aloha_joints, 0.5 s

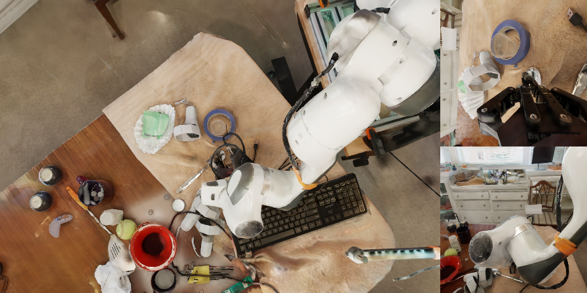R joints 41 39 -8 -104 -33 119 26, 539 209 52, 8 -60 -80, -48 68 -56, 13. Camera 555 292 1152, -3 -11 -99, -97 26 0
[0.707, 0.676, -0.147, -1.809, -0.579, 2.084, 0.450, 0.15]

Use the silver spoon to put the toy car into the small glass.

[0.707, 0.718, -0.147, -1.764, -0.574, 2.058, 0.447, 0.00]
